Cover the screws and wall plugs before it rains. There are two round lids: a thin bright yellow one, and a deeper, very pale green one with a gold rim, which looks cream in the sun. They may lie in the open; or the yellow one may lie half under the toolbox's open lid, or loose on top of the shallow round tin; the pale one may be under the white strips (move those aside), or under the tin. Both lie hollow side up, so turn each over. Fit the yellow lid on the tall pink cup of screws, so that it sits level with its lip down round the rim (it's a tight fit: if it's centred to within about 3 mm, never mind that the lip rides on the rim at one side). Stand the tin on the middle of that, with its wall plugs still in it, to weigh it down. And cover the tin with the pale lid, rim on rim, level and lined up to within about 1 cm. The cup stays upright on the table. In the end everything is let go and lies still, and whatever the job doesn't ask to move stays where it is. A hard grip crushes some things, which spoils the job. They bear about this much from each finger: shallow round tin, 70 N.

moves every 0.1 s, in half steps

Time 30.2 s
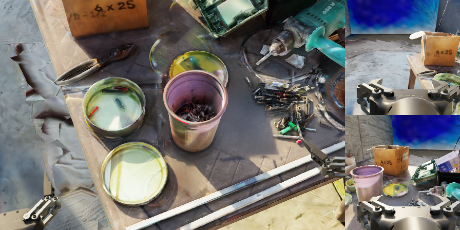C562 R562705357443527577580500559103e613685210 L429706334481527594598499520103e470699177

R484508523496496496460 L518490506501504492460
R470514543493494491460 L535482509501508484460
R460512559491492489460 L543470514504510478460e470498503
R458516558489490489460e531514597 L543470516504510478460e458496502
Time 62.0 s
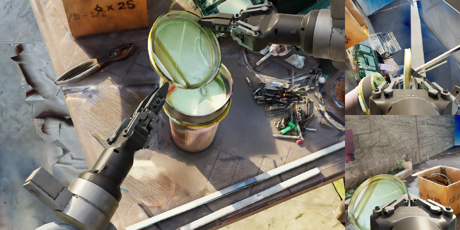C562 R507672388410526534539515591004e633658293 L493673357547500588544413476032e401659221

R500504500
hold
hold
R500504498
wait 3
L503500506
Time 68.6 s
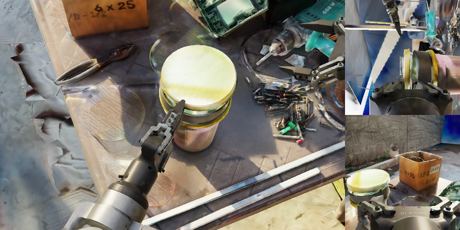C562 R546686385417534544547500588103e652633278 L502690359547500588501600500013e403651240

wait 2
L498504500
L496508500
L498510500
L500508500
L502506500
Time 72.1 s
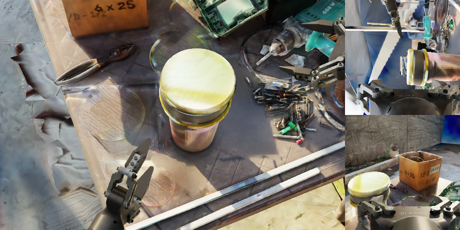C562 R546686385417534544547500588103e652633278 L490689337547500588500600500103e394645219

L500496498
L500496498
hold
hold
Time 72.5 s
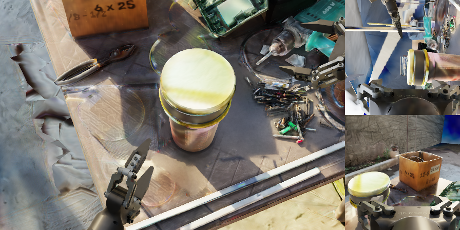C562 R546686385417534544547500588103e652633278 L490689337547500588500600500103e394645219

hold
hold
hold
hold
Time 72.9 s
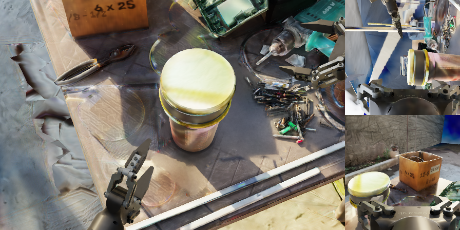C562 R546686385417534544547500588103e652633278 L490689337547499588500600500103e394644219

hold
hold
hold
hold
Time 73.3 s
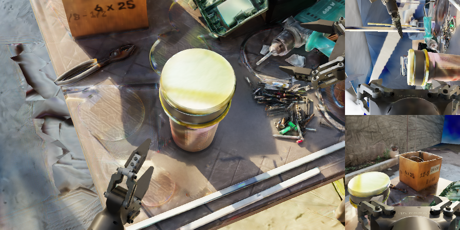C562 R546686385417534544547500588103e652633278 L490689337547499588500600500103e394644219

done
